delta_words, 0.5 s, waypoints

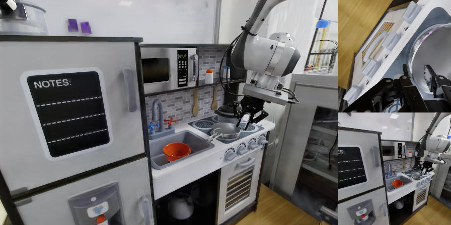R 287 281 620, -25 96 10, -89 -27 36, 28. Camera 325, -1 32 95, 100 4 0

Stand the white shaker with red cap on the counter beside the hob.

R left 7 up 55 near 5 tipnear 3 cw 26 tipleft 15 open 11
